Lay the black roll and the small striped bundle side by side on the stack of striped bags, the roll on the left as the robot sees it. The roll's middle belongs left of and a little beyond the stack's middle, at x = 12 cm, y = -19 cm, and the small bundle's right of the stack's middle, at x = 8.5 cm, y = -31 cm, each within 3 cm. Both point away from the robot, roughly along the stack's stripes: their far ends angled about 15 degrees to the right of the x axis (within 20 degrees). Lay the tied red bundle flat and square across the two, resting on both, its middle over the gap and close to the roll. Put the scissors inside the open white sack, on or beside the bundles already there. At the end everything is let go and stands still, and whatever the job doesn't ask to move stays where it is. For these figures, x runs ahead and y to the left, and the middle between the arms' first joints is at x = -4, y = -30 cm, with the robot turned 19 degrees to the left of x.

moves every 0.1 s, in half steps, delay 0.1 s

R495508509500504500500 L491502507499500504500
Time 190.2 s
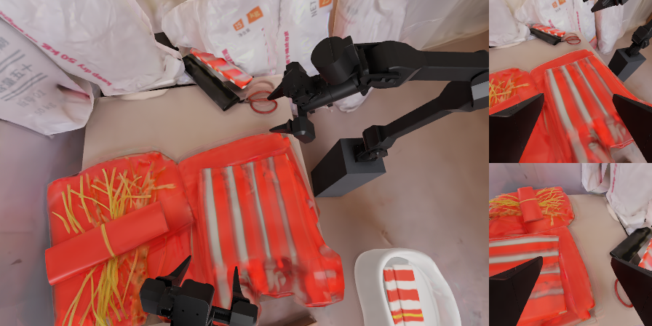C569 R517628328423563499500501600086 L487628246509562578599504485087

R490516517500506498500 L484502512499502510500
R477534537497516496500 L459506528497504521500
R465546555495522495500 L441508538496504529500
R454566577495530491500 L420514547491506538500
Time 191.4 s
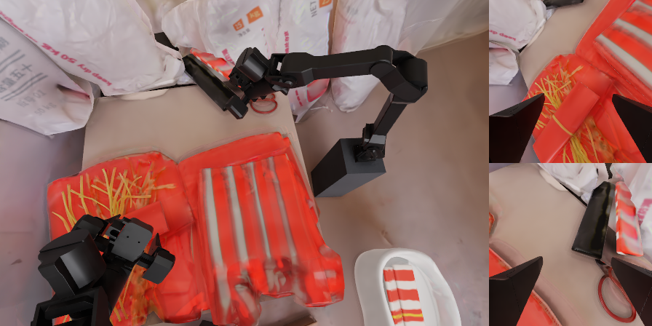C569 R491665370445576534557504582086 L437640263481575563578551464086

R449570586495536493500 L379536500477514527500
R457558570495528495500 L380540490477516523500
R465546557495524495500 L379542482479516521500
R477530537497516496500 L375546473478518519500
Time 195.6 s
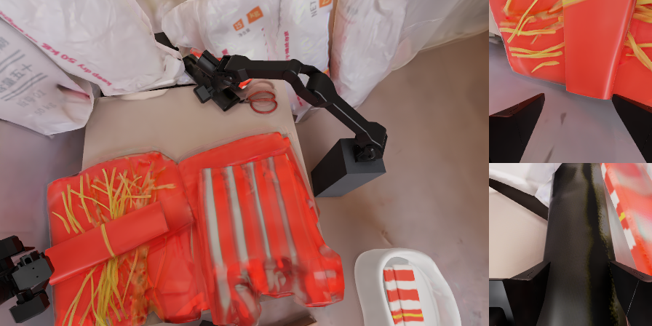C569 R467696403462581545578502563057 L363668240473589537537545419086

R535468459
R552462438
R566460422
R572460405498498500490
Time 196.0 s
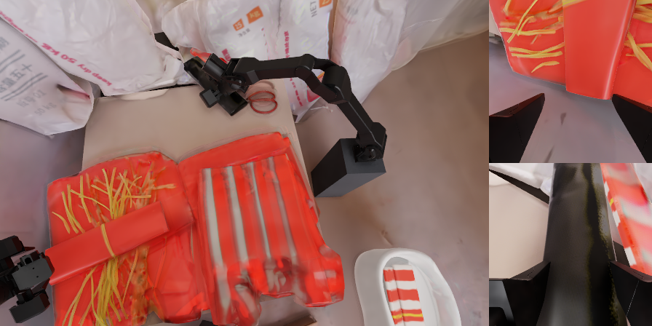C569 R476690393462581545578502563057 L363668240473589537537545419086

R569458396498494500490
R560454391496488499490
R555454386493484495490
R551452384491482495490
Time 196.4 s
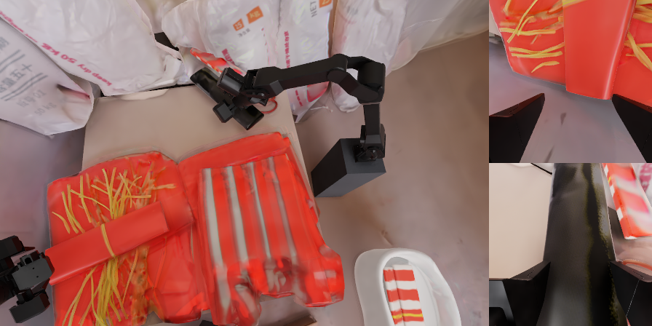C569 R489681372461582541574502567057 L363668240473589537537545419086

R551454382492484497490
R549456382492482497490
R549456382491482495490
R546458381491482495490
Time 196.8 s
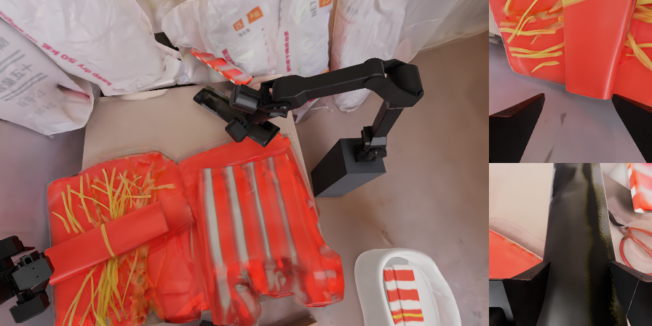C569 R499672348459586531565505576057 L363668240473589537537545419086

R544462377491482495490
R540472376492490497490
R535478374492496497490
R529484371492500497490
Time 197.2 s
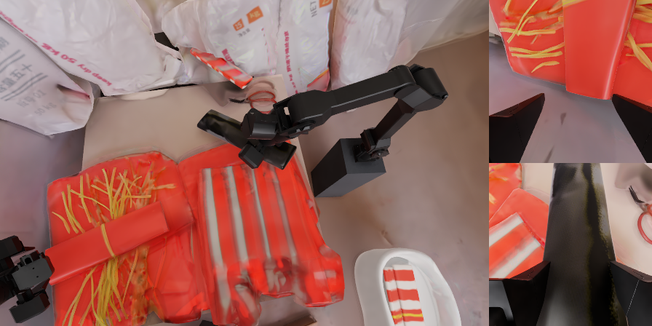C569 R508665323459589522558507581057 L363668240473589537537545419086

R525486369493500495490
R522490368493500495490
R522490368494500497490
R522494376494500497490
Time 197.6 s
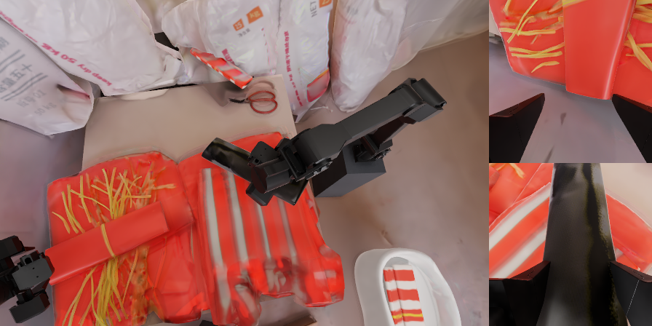C569 R514663297462591517558509581057 L363668240473589537537545419086

R521494386494500497490
R510508410489506495490
R500520427487514496490
R490532443485520494490
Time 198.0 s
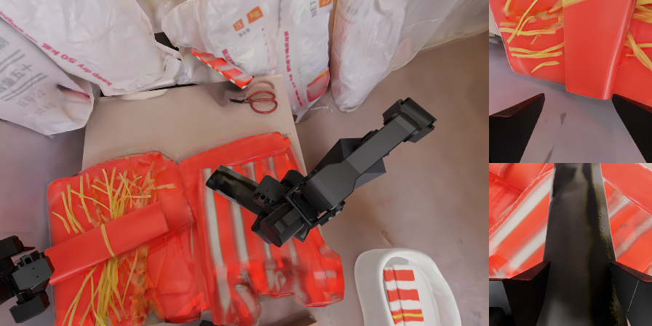C569 R517664276465593513560511579057 L363668240473589537537545419086

R488536443485522494490
R477534447479526495490
R465532448475532493490
R459528451473532494490
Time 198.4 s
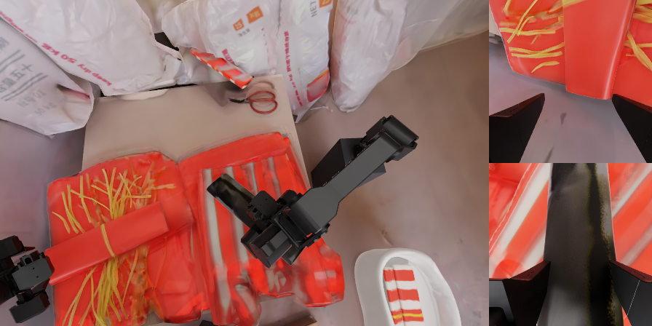C569 R513671265470595508573517566057 L363668240473589537537545419086

R454524456473530496490
R455522464477528497490
R459520467480526499490
R460516475480522501490
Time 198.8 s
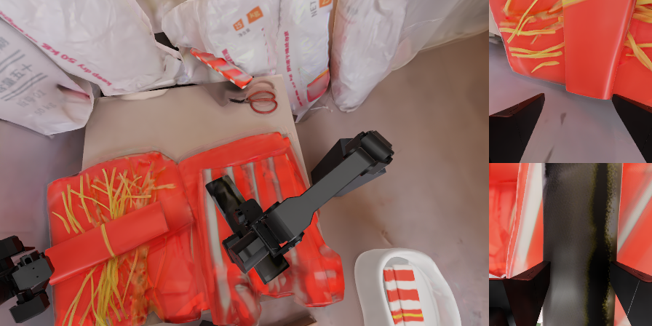C569 R503675257473596498586525545057 L363668240473589537537545419086

R465518477482520500490
R470514484486514500490
R478508489490510501490
R489504493494506501490
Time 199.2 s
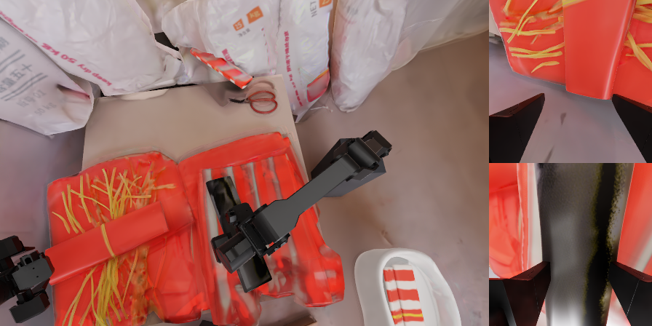C569 R497679254472596492590529531057 L363668240473589537537545419086

R497502494
hold
hold
hold
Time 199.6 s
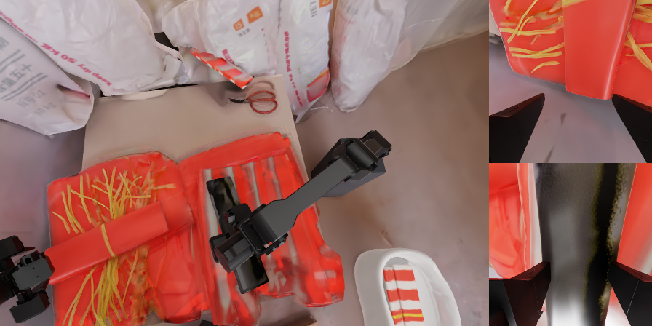C569 R496679253472595491591530529056 L363668240473589537537545419086

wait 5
R498500502500500500514
R500496502500500500511
R500496500500500500519
R498494500500500500507
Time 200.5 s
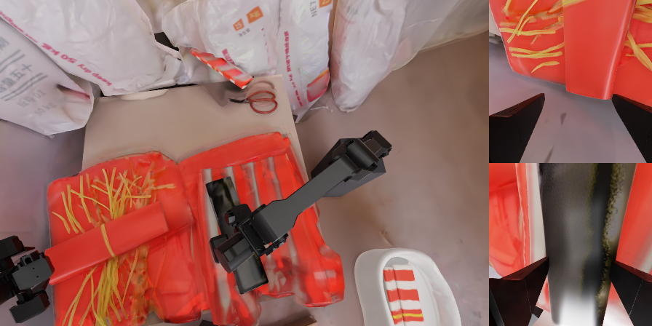C569 R496679253472595490591530529069 L363668240473589537537545419086

R505486505502500500505
R511480509
R520466515
R527456523
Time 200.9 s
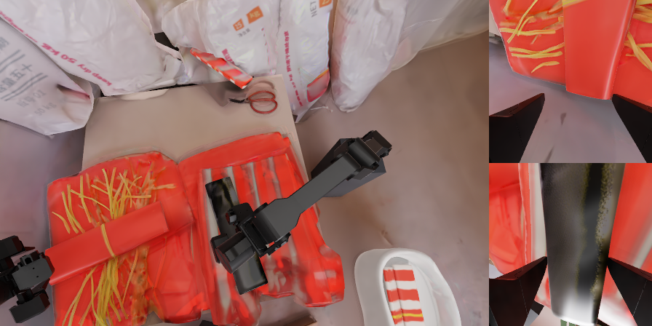C569 R498676253473596490591529530075 L363668240473589537537545419086

R527466551506494501500
R524478571512488502500
R522484604521482503500
R525486622523480503500
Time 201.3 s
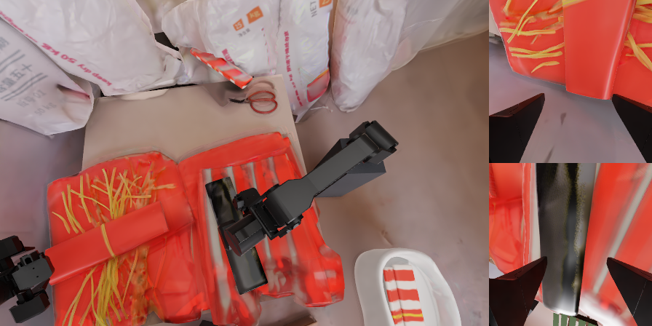C569 R503669264472596493589528536075 L363668240473589537537545419086

R526486634525478503507
R528488633525478503507
R526490634525478503507
R522492634525478503500
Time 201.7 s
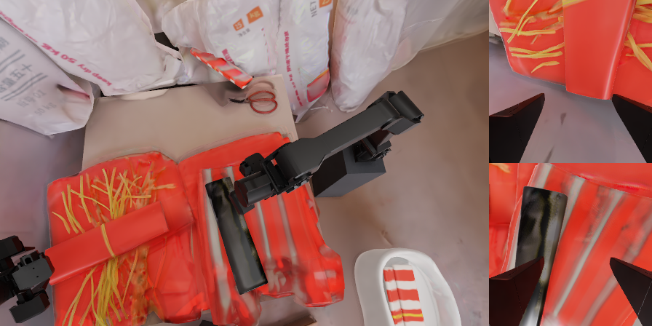C569 R508667290471596504582523553083 L363668240473589537537545419086

R516498635525480503500
R512500636525482503500
R504508635521490505500
R500512635519496507500
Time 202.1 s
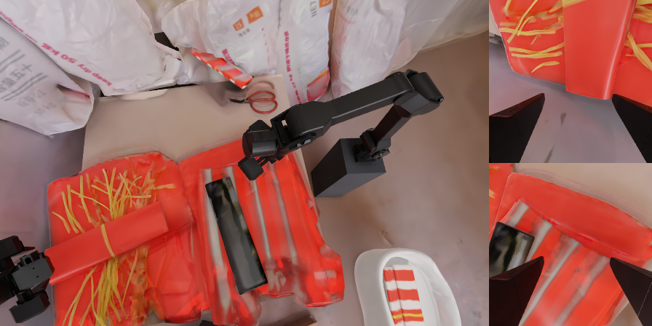C569 R511666317468594514573515566084 L363668240473589537537545419086

R492518636517498510500
R488520637517498510500
R486520635517498510500
R488520635519498507500
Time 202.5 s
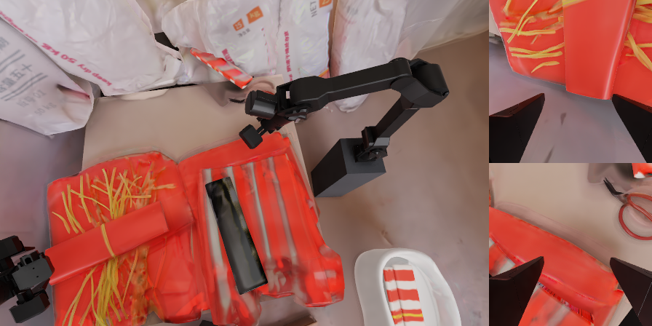C569 R510670344462589524571512569084 L363668240473589537537545419086

R488522635519498507500
R486522633517498508500
R486524633517498508500
R486522633517498508500
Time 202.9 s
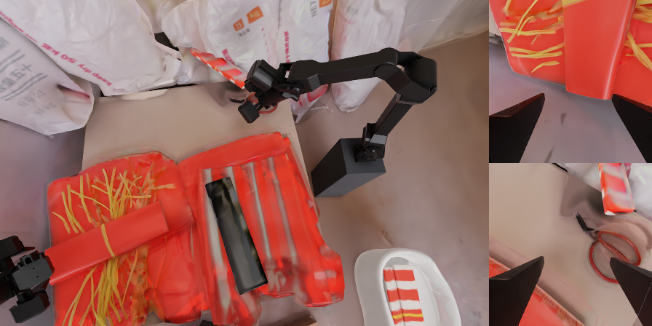C569 R507675371456583534570508571084 L363668240473589537537545419086

R489522629517498508500
R488518623515498508500
R489516600513498506500
R491514580511498505500
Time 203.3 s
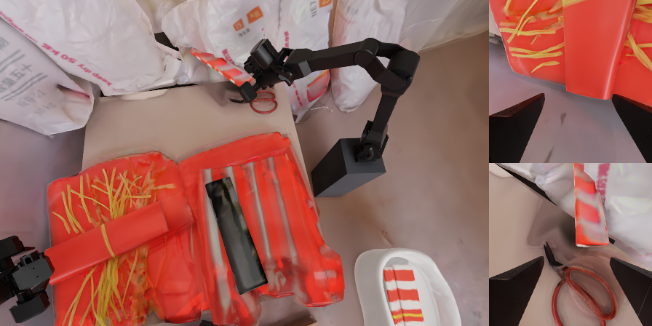C569 R504680396451577541569504573084 L363668240473589537537545419086

R493506551508500503500
R496502533
R500502514
R501502506
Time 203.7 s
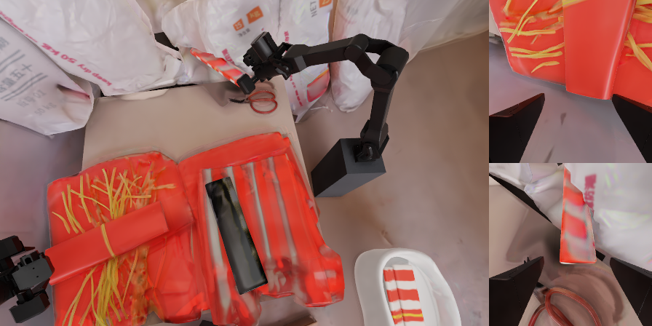C569 R503682405450574544568503573084 L363668240473589537537545419086

hold
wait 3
R497506505
R489512508
R478528515502498502487
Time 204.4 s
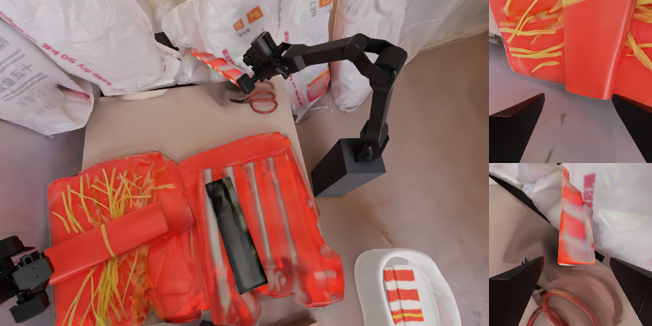C569 R503683406450575544568503573084 L363668240473589537537545419086

R471542522502500502487
R470544520500500500489
R476536517
R480528515
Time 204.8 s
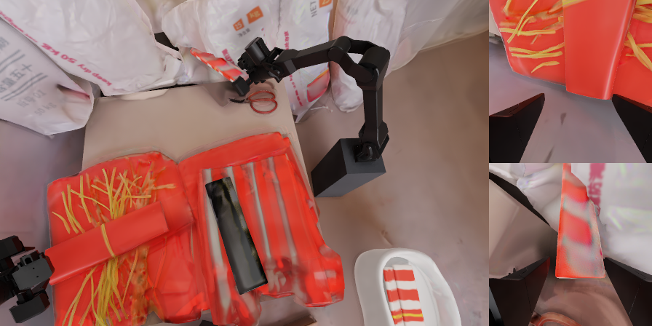C569 R498691410450574544568502573064 L363668240473589537537545419086

R484526514500500502505
R487520512
R491518509
R495508505502500500460
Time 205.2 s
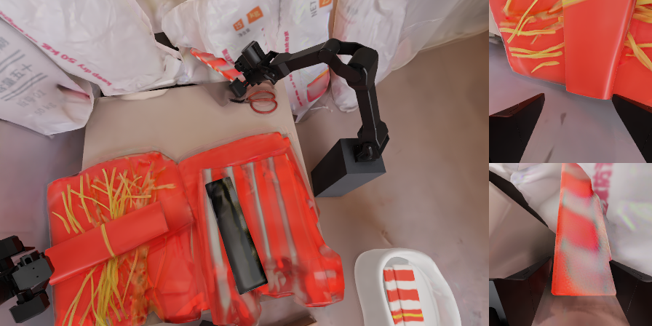C569 R495696412449574544568503573064 L363668240473589537537545419086

R498500502502500500460
R500502500500500500460
R502502500500500500466
R502502500500500498467
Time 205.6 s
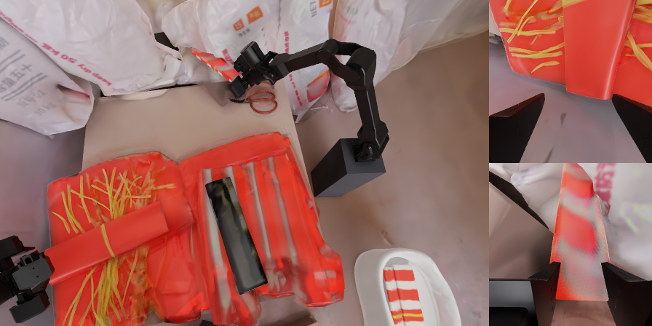C569 R494696412449573544568503573034 L363668240473589537537545419086

R502502500500500498467
hold
hold
hold
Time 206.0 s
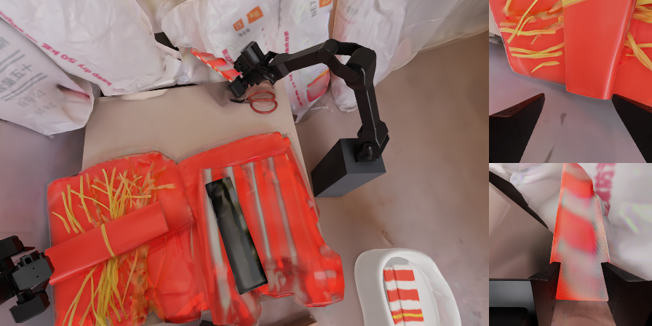C569 R494696412449574544568503573034 L363668240473589537537545419086

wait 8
R507494493
R515486488
R529476476
R542470464
R561468447
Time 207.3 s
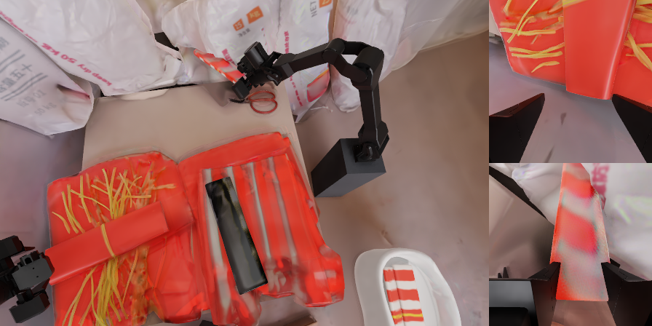C569 R499694409450575544568502574034 L363668240473589537537545419086

R577468431
R588472419
R587468414
R566460404496500499490
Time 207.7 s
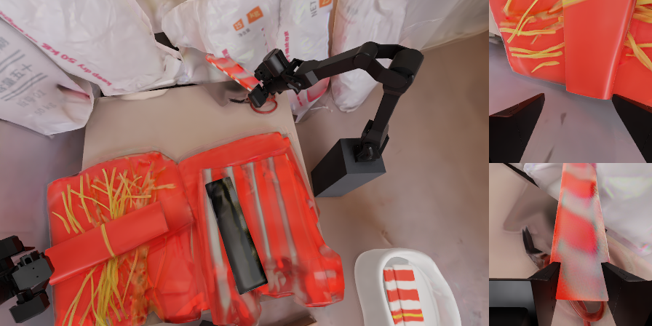C569 R515688394450575544568502574034 L363668240473589537537545419086

R547454397492498497490
R521446388489498495490
R506442382489496493490
R499438377489496491490
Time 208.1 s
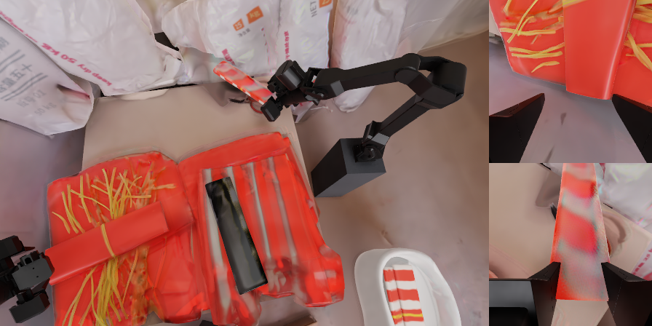C569 R523679373452579539567503575034 L363668240473589537537545419086

R499438377489496493490
R497438377489498493490
R498438379489498493490
R506444378489496493490
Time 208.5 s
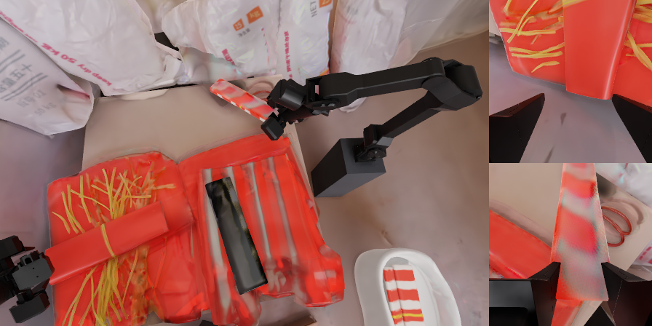C569 R523667348457584532565505576034 L363668240473589537537545419086

R512450377487496494490
R522460378487500496490
R528466377490504497490
R540476378490508499490
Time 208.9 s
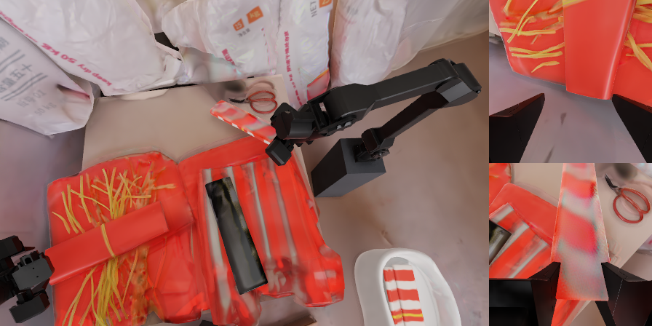C569 R527658323460588525564508576034 L363668240473589537537545419086

R548482376490508501490
R552488376490508501490
R552488376490508501490
R552488376490508499490
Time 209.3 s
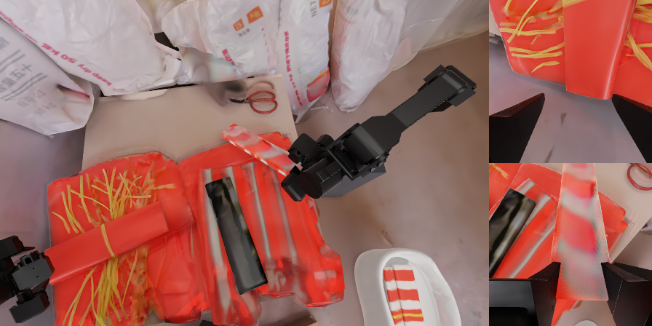C569 R536656298462590521568512572034 L363668240473589537537545419086

R552486376490506501490
R551488382490506501490
R547488387490506501490
R532498409492508499490
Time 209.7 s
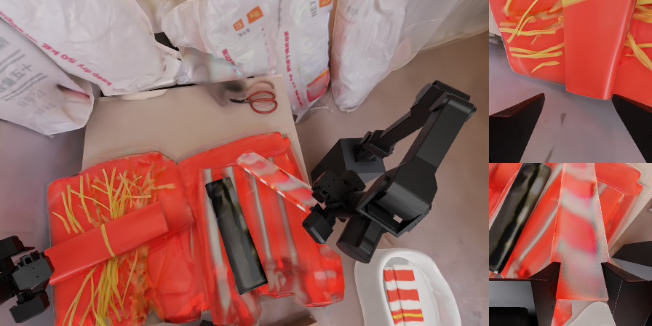C569 R547654274463591518571516568034 L363668240473589537537545419086

R522510426494508497490
R506528441493512493490
R499542448493512491490
R488548453492514489490
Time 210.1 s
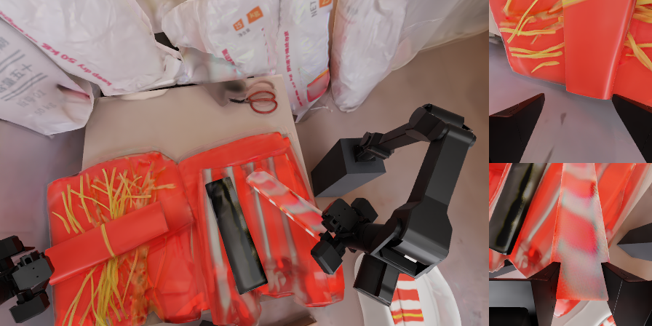C569 R550658260466593517576516563034 L363668240473589537537545419086

R485548452490516487490
R475546453488520485490
R468546454488520484490
R462542461486520484490
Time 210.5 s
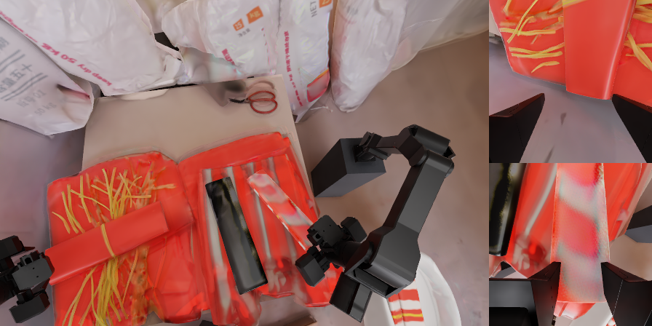C569 R546668251477596516584511553034 L363668240473589537537545419086

R461540463486520486490
R464536471488518487490
R466532474488516489490
R469528478488514489490
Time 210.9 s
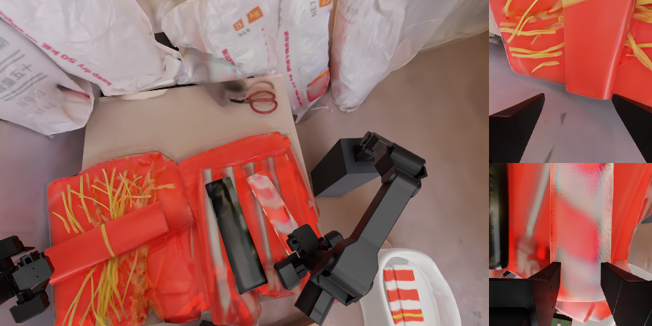C569 R539676245488599511591506541034 L363668240473589537537545419086

R471526480489514491490
R476520485491512493490
R482514488493508495490
R489504491496504499490
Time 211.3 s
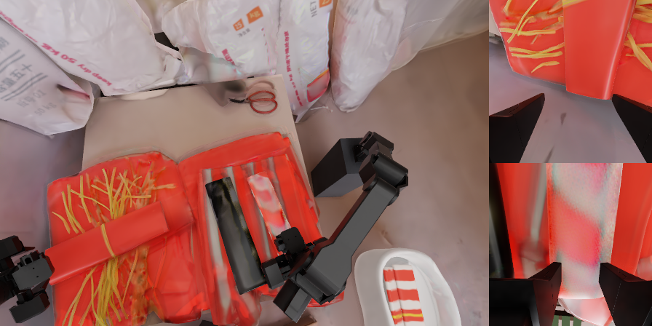C569 R533682242495600506595503532033 L363668240473589537537545419086

R497500494
hold
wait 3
R498498500500500500514 L503518504497500494477
R498498500500500500513 L505540509497502490477
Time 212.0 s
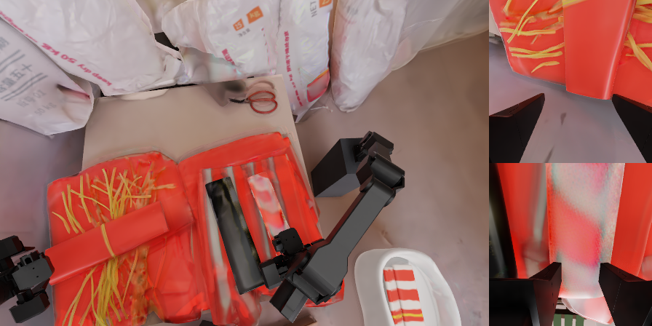C569 R533682242495600505595503531033 L363669241473589536537544419080

R500496500500500500521 L508568517496504484460
R500496498500500500507 L511588523493506481464
R502484502498500500505 L508574517494504483460
R505472503496500503500 L508550511496504488472
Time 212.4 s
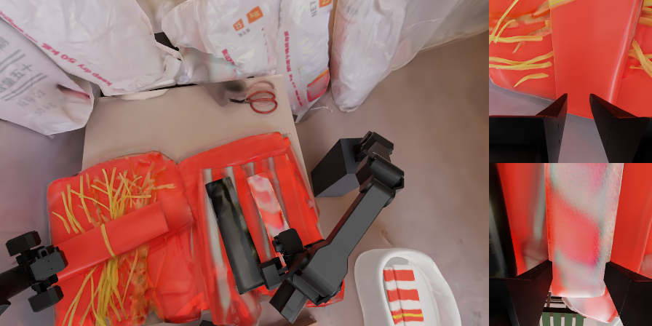C569 R533681241496600504595502531053 L366683243484593533540537416017

R506460511495500505500 L503536506499502494494
R506450515493498507500 L500540502
R484456534501482510491 L498536500
R464468549512464513491 L500532500
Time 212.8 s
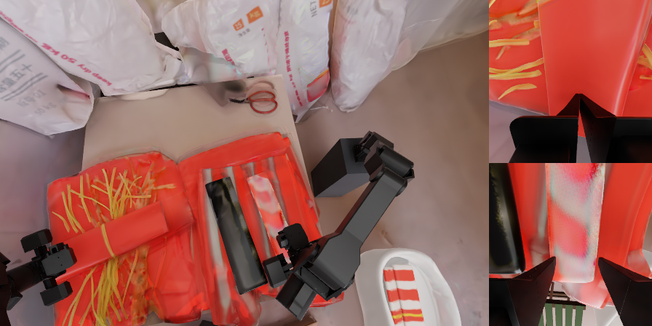C569 R534674243493600501594507533049 L366689245487593534540536416000

R443476570520452515489 L502528500
R436474577521450517492 L506524499
R432476582521448517487 L514522502
R434476582521448517495 L523520503
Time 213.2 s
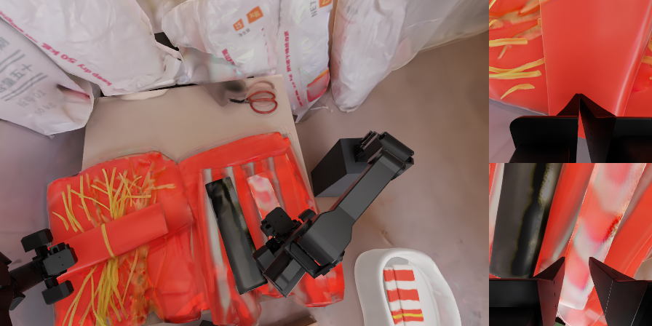C569 R523669257481598508578510561029 L366690245486592535539538416000

R432476580521448517486 L529520508
R432476578521448517495 L534520510
R429482568521448517488 L525520505
R425486561521448517500 L516518500
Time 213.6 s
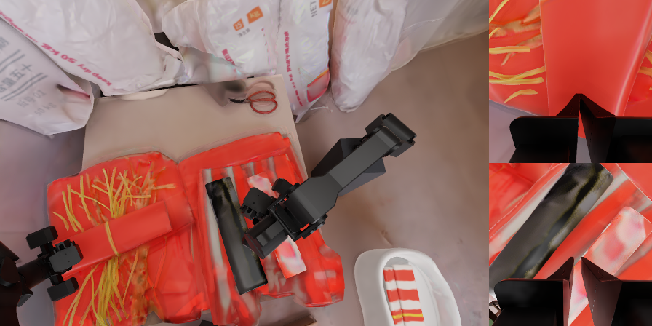C569 R510665272467594511550508586009 L369690247484592535539539416000

R414496548517450520491 L512506496
R404500537511452523500 L510492497
R390510519504454528500 L507480495
R379520504500456528500 L499466494
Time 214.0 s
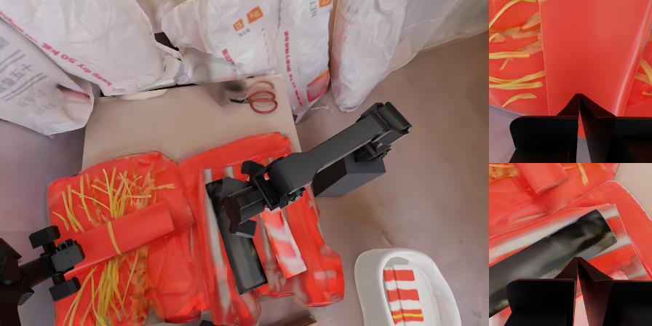C569 R493665281451587505517504598000 L371689247487593533540536415000

R372530493500456528500 L478474487491496511500
R369534487500456528500 L457484480483492523500
R375530485500460528500 L442494474476488532500
R385530485500462526500 L435490470474488534500
